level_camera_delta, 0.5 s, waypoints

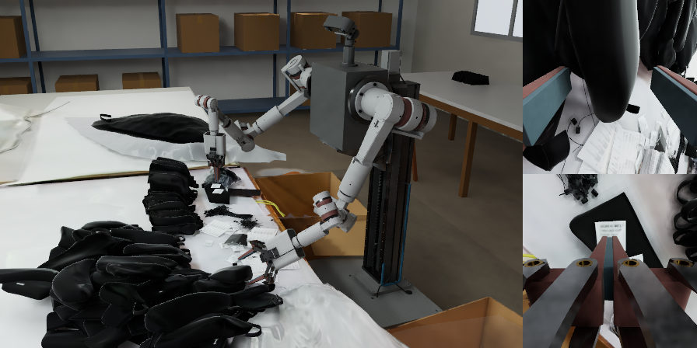R -185 765 2061, 3 100 7, -95 0 30, 0. L -45 783 1328, -74 61 27, -38 -72 58, 68. Camera 884, 0 34 94, 100 0 0

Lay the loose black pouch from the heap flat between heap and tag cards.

R500500500500500500500 L496506502501500499458
